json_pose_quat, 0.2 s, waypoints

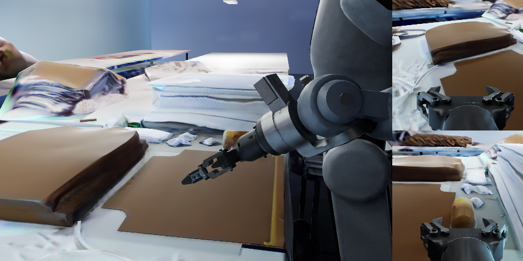R 288 -253 70, 87 11 -48, 13 -99 0, 93. L 310 318 125, 79 -24 -56, -29 -96 0, 103. Camera 101 989 398, 29 -92 -25, -95 -30 -1
{"right": {"position": [0.288, -0.253, 0.070], "rotation": [0.030, -0.859, -0.056, -0.507], "gripper": 0.093}, "left": {"position": [0.310, 0.318, 0.125], "rotation": [0.069, 0.874, -0.130, 0.463], "gripper": 0.103}}

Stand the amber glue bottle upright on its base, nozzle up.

{"right": {"position": [0.312, -0.253, 0.049], "rotation": [0.030, -0.864, -0.056, -0.500], "gripper": 0.092}}
